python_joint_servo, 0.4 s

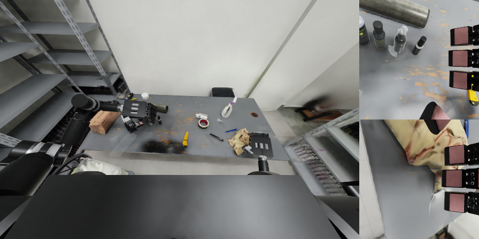R joints 92 -50 -128 -94 -82 54 100, 461 -588 98, 77 40 -49, 48 -88 2, 40, tips -23 93 159, -33 131 159, -39 154 137, -35 171 109. L joints 31 60 122 76 62 74 77, 548 236 272, -59 -42 -69, -72 66 20, 52, tips -23 -98 157, -27 -151 165, -32 -172 141, -32 -191 113. Torso joints 10. Base. Camera 113 -3 867, 61 -1 -79, 0 -100 1
right.servo_j([1.611, -0.870, -2.234, -1.640, -1.426, 0.947, 1.750])
right.gripper.move(0.040)
right.move_thumb(-0.023, 0.093, 0.159)
right.move_index(-0.033, 0.131, 0.159)
right.move_middle(-0.039, 0.154, 0.137)
right.move_ring(-0.035, 0.171, 0.109)
left.servo_j([0.543, 1.053, 2.129, 1.326, 1.074, 1.286, 1.349])
left.gripper.move(0.052)
left.move_thumb(-0.023, -0.098, 0.157)
left.move_index(-0.027, -0.151, 0.165)
left.move_middle(-0.032, -0.172, 0.141)
left.move_ring(-0.032, -0.191, 0.113)
torso.move(0.010)
base.move(0.000, 0.000, 0.000)

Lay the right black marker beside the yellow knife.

right.gripper.move(0.039)
right.move_thumb(-0.023, 0.093, 0.160)
right.move_index(-0.033, 0.130, 0.159)
right.move_middle(-0.040, 0.153, 0.136)
right.move_ring(-0.035, 0.170, 0.108)
left.move_thumb(-0.023, -0.099, 0.157)
left.move_ring(-0.032, -0.190, 0.113)
base.move(-0.003, 0.012, 0.040)
